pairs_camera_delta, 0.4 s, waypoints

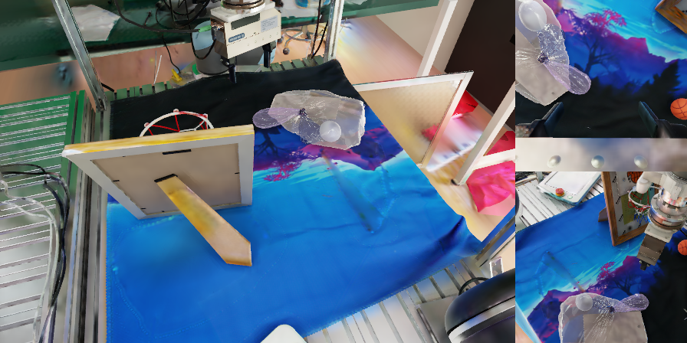R -18 -235 812, 5 72 70, -78 47 -42, 93. Camera 660, -2 -67 -75

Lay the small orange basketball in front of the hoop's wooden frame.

position x=-113 y=+91 z=+6 rotation rx=-1.6 ry=+14.0 rz=+12.4 grip=+1
